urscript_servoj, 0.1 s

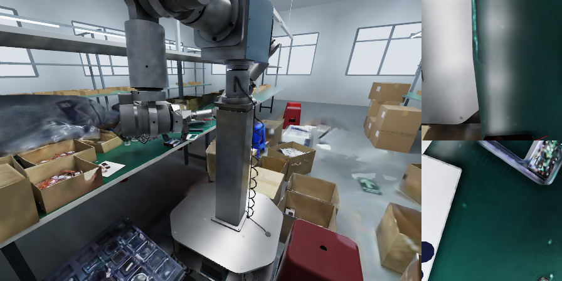R joints 127 -97 -33 28 -70 -52 -27, 385 -33 24, -1 -1 -100, -98 20 1, 83, tips -105 -32 154, -151 -118 151, -129 -139 151, -52 -80 41, -35 -101 42. L joints -88 -83 -55 93 -152 33 -69, 393 155 111, -46 -50 -73, 64 39 -67, 74, tips -107 44 149, -136 119 147, -114 139 148, -46 83 41, -29 104 40. Camera -275 735 401, 45 -81 -37, -88 -48 0
servoj([2.2174, -1.6988, -0.5736, 0.4821, -1.2199, -0.9109, -0.4768]) # right
rq_move(125) # right
set_thumb([-0.105, -0.032, 0.154]) # right
set_index([-0.151, -0.118, 0.151]) # right
set_middle([-0.129, -0.139, 0.151]) # right
set_ring([-0.052, -0.080, 0.041]) # right
set_little([-0.035, -0.101, 0.042]) # right
servoj([-1.5272, -1.4501, -0.9612, 1.6280, -2.6494, 0.5672, -1.2001]) # left
rq_move(143) # left
set_thumb([-0.107, 0.044, 0.149]) # left
set_index([-0.136, 0.119, 0.147]) # left
set_middle([-0.114, 0.139, 0.148]) # left
set_ring([-0.046, 0.083, 0.041]) # left
set_little([-0.029, 0.104, 0.040]) # left

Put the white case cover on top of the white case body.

servoj([2.2441, -1.5695, -0.4649, 0.7662, -1.2304, -0.9276, -0.6652]) # right
rq_move(116) # right
set_thumb([-0.105, -0.030, 0.155]) # right
set_index([-0.156, -0.123, 0.150]) # right
set_middle([-0.134, -0.145, 0.151]) # right
servoj([-1.5186, -1.4603, -0.9669, 1.6235, -2.6224, 0.5654, -1.2119]) # left
rq_move(145) # left
set_index([-0.135, 0.118, 0.148]) # left
set_middle([-0.114, 0.140, 0.148]) # left
set_ring([-0.047, 0.083, 0.040]) # left
set_little([-0.029, 0.104, 0.039]) # left
